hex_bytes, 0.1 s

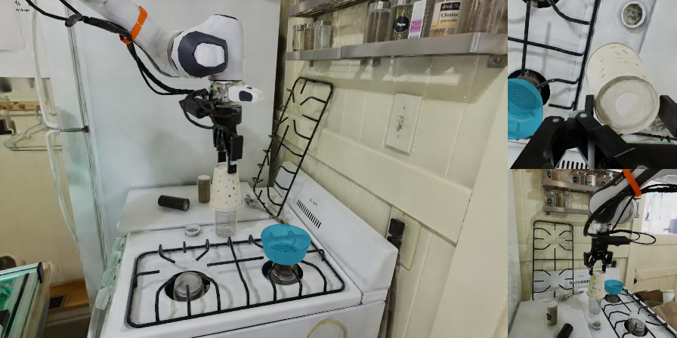R -59 251 722, 2 100 1, -46 -1 89, 64. Camera 478, 1 33 94, 100 -4 0

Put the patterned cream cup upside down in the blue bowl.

7FF803820800800800407
